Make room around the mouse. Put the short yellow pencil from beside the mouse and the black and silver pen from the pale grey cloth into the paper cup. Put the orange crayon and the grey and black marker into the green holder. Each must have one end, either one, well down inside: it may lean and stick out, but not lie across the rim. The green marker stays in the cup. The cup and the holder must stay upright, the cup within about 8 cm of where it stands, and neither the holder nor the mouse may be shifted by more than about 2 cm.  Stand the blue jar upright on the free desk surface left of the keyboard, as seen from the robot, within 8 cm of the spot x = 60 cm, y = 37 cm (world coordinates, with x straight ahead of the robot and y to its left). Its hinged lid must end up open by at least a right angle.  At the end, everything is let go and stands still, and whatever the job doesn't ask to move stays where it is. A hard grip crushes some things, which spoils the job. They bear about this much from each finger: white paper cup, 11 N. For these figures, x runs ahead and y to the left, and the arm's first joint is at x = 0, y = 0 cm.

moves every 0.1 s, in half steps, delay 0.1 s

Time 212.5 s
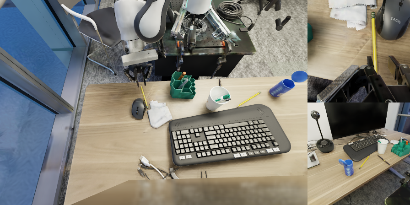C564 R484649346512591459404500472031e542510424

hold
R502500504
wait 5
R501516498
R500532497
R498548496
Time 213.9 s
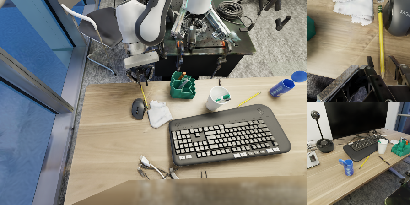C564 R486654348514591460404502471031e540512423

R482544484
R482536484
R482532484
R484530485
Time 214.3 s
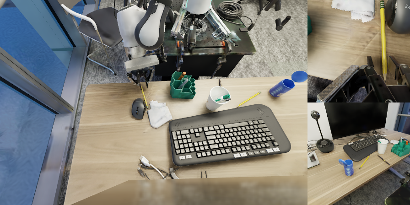C564 R486658348514591461404503471031e539515422

R483530486
R483526486
R484524488
R484522488
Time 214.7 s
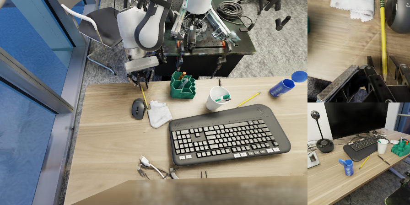C564 R486659348514591461404503471031e539516422

R484520488
R484520488
R487520490
R491516493
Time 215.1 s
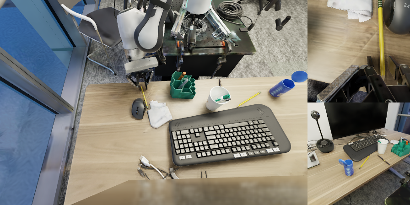C564 R485660347513591460404501471031e539517421

R494510495
R497502498
hold
R502502504
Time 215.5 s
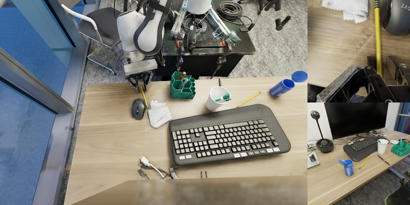C564 R484662345512591460404500471031e538519420

R502502504
R502502504
R502502504
R502502504
R502502504
R502502504
R502502504
R502502504
R502502504
R502502504
R502502504
R502502504
R502500504
R502498504
R502498504500500500486
R502498504500500500486
R503498505500500500472
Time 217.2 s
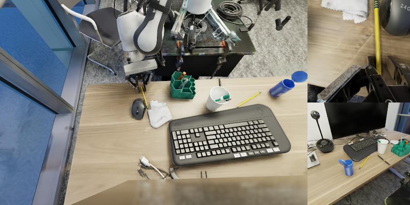C564 R484662345512591460404500471024e538519420

R505500504501500498481
R506494505501500498483
R505494504501500498491
R505472504502498501495
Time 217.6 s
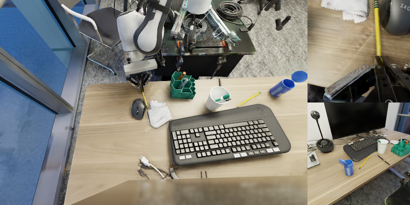C564 R484662345512591460404500471006e538519420

R506448505502498501495
R520410503509492507495
R534372499516486515495
R559338490526478526495
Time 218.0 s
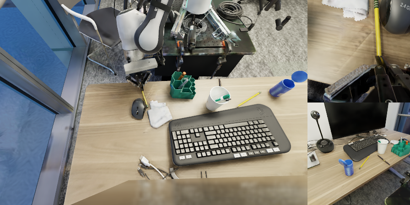C564 R483659346511592463405498469006e541517421

R582320486532470533495
R598320489537468540495
R605330496540468540495
R612348504541468538495
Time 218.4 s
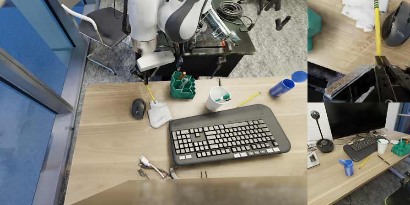C564 R492637342497598480413487452006e558505424

R608364509541468538495
R608380509541468538495
R610390506540468540495
R618404499540468540495
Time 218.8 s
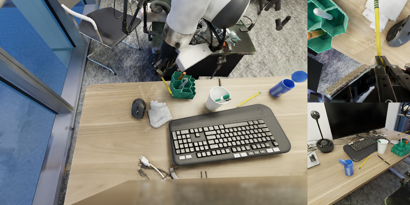C564 R508619340477597499429482432006e578499429

R626412490540468542495
R635424482539468544495
R637436476540468547495
R639450470540468550495
